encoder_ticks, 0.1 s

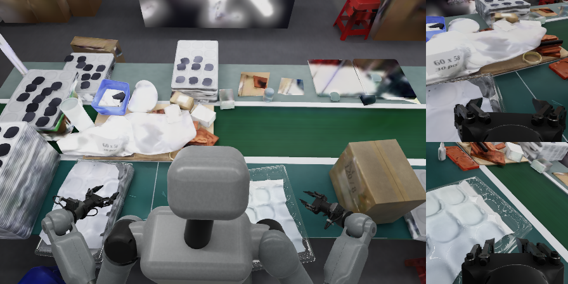R joints 76 -59 -93 104 6 7 -77, 301 -467 154, 63 43 -64, 74 -58 35, 41. L joints 96 -68 -88 -115 -6 30 71, 301 447 190, 75 -31 -58, -38 -93 1, 89. Camera -187 -49 1340, 55 1 -83, 2 -100 0
2916,1381,994,3231,2116,2124,1168,41,3145,1279,1048,738,1975,2387,2856,89

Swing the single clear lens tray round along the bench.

2894,1474,946,3185,2087,2287,1174,40,3145,1279,1048,738,1975,2387,2856,89
